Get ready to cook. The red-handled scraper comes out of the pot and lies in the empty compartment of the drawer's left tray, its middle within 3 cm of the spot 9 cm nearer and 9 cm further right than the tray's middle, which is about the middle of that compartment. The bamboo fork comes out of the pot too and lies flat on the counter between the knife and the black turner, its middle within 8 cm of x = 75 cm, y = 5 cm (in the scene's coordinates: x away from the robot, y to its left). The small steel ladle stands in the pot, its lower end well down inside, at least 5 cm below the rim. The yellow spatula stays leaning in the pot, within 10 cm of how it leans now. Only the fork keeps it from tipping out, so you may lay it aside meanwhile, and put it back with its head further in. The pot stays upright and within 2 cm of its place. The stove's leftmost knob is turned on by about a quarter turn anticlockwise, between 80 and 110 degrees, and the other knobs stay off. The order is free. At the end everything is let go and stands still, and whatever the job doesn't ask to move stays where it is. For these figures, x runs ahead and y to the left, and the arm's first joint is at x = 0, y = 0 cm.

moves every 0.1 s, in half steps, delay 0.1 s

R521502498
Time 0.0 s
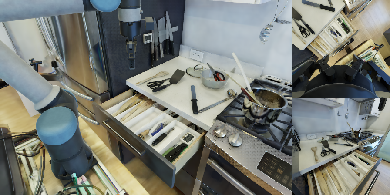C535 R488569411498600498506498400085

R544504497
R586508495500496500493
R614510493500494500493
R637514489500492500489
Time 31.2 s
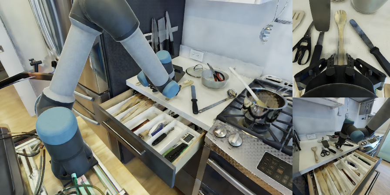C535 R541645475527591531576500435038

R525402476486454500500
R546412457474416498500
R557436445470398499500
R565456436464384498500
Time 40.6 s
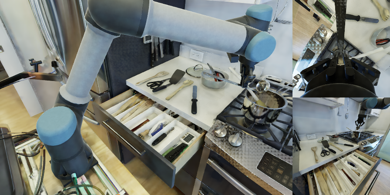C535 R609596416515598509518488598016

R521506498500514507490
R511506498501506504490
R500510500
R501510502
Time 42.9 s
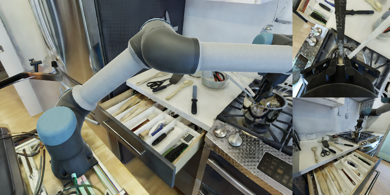C535 R627614412487598518533488594016

R509508496500500500512
R502498496500500500512
hold
hold
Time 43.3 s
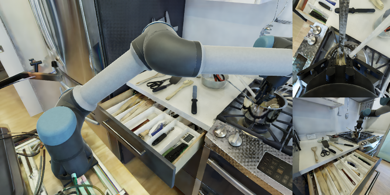C535 R628616412487598517533488594028

hold
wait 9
R502480496
R504460492
R485422481
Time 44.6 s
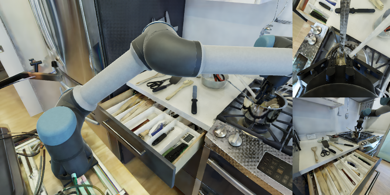C535 R628614411487598517533488594028

R462400473
R428404455501486487500
R411426444500474476500
R402470438503456462500
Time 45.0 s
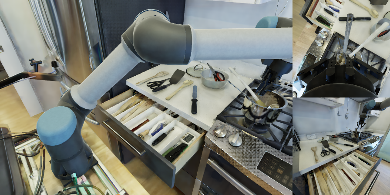C535 R620598406490598517528486595028

R411494440504450456500
R414524445503444454500
R416532448502446453500
R416558455500442457500
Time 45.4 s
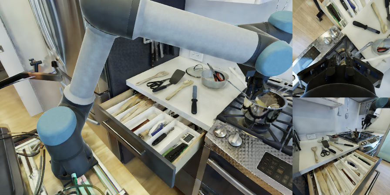C535 R603598395511597520492481598028

R415576461499442460500
R425600476494446473500
R435612486492454481500
R452606497490464490500
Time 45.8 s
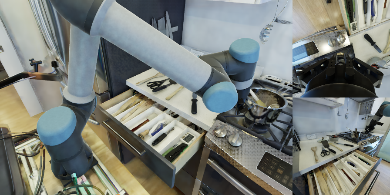C535 R590609389525593525459487590028

R457594498493470493500
R473568499495480496500
R478552500496486498500
R490528500499494498500
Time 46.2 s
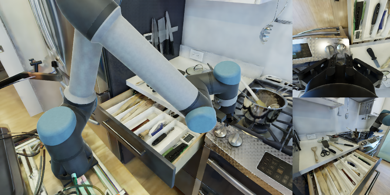C535 R582627388526593525440495580028

R493516500
R498508501
R498508501
R498508501
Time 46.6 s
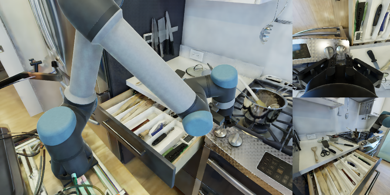C535 R581628388527593525439496579028

R498506501
R498504501
hold
hold
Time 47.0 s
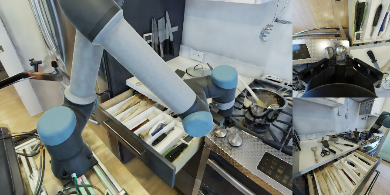C535 R581629388526593525439496579028

R504520507
R510536510
R513546513
R512542511
R511534509
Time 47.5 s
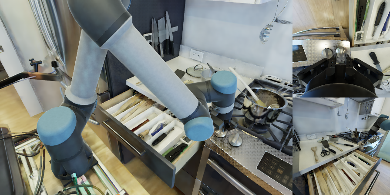C535 R582635389526593525439496579028

R510526510
R507512507496486498500
R505504504493474493500
R503498501485448486500
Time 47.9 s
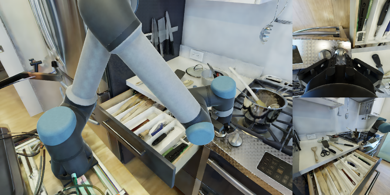C535 R583640391525593525435497576028

R503498501482434481500
R503498501478418479500
R503498501477416477500
R503498501476412475500
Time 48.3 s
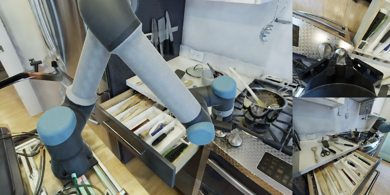C535 R584640391525593526410513542028

R503498501476414475500
R503498501476414475500
R503498501476414475500
R503498501476412475500
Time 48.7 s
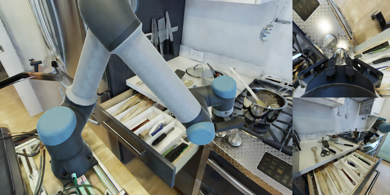C535 R584640391526593525405529487028

R501498502477414477500
R501498502477416477500
R503498501478420479500
R503498501479430480500
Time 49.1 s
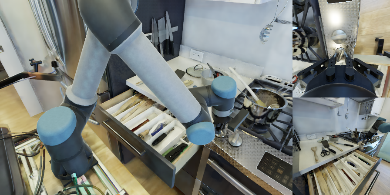C535 R584640391525593525432536436028

R503498501484442484500
R501498502489458488500
R501498502492470491500
R503498501497486495500
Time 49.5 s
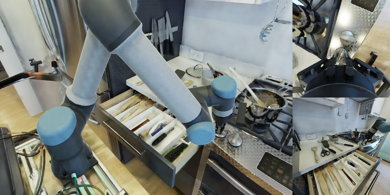C535 R584640391525593525461534414028

R503498501499494498500
hold
hold
hold
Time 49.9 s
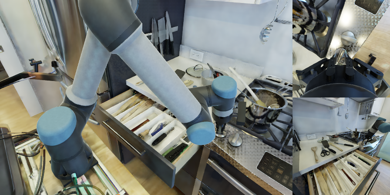C535 R584640391525593525466533412028

hold
R498484497
R493470493
R484442484499500498524
R481426479499500498524
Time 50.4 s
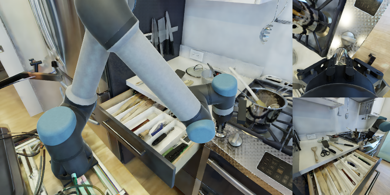C535 R583637390525593525466533412029

R479420476500500500540
R481426479500500500533
R484444484500500500532
R489456488500500500521
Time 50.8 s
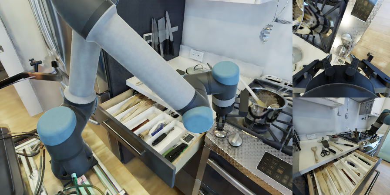C535 R580624387525593525466533412070

R493478493500500500509
R497488495
R501496497
R501496497
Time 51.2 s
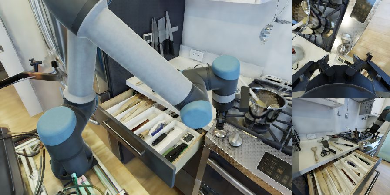C535 R578620386525593525466533412085

R501496497
hold
hold
hold
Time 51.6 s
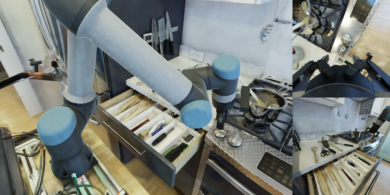C535 R578620386525593525466533412085

hold
hold
hold
hold
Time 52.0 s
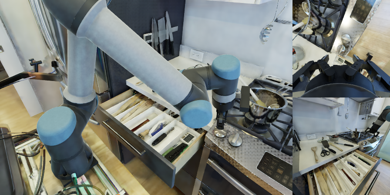C535 R578620385525593525466533412085

hold
hold
hold
hold
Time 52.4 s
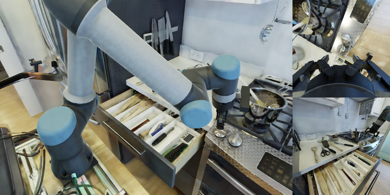C535 R578620385525593525466533412085

hold
hold
hold
hold
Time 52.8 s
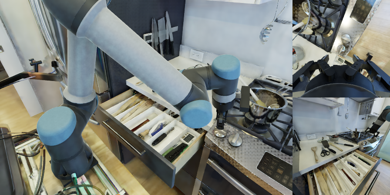C535 R578620385525593525466533412085

done
